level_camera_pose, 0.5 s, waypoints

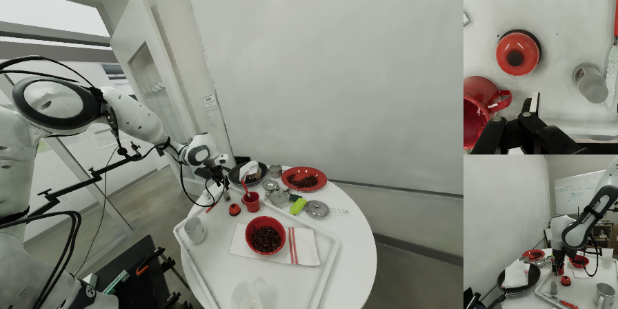R -171 456 629, 3 100 2, -69 1 73, 71. Camera 592, -10 38 92, 97 25 0
R457614407503600502431501573071

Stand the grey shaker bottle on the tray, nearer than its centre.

R456614414501600500433501574071
